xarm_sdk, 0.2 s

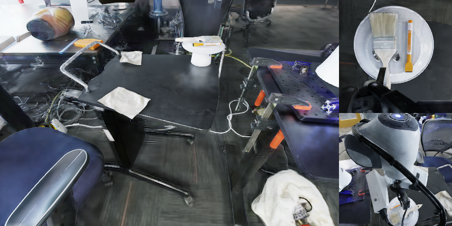R 367 -259 237, 0 0 -100, -18 98 0, 88. Camera 438 463 377, 10 -71 -70, -99 -13 -1
arm.set_servo_cartesian([366.7, -258.5, 236.5, -179.9, -0.2, -169.9])
arm.set_gripper_position(850)

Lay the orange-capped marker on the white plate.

arm.set_servo_cartesian([368.9, -259.4, 237.7, -179.9, -0.2, -169.8])
